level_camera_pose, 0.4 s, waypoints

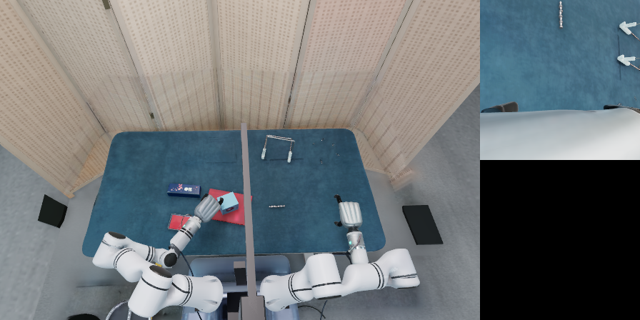R 436 1151 449, -41 81 43, -3 -48 88, 104, tips -23 69 135, -34 161 135, -34 87 88, -48 86 75, -63 84 62. L -126 1179 474, -1 93 36, 78 -21 59, 105, tips 13 72 134, 26 168 135, 35 91 91, 42 91 65, 60 93 55. Camera 1300, 1 85 52, 100 -1 0
R609788362459581543497452588104t500500500i500500500m500500500r500500500l500500500 L469795368499593536578479559105t500500500i500500500m500500500r500500500l500500500

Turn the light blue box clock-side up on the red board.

L479797372488591541586489550105
